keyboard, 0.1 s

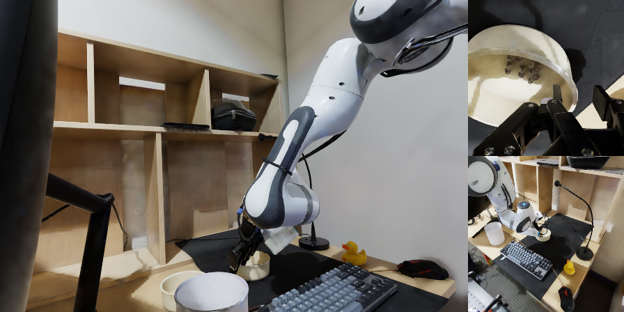R -5 292 673, -36 89 28, -58 2 -81, 40. Camera 331, 0 -5 100, 100 5 0

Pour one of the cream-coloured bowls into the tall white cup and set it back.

> f1
